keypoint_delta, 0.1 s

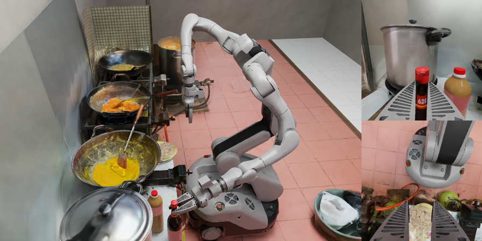R 52 1138 1688, 1 100 0, 25 0 -97, 59. L -33 1145 961, -88 17 -43, -44 0 90, 25. Camera 1382, 0 56 83, 100 0 0

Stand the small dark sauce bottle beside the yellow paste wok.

R500500500498500504501500495 L500490500511500478489500524
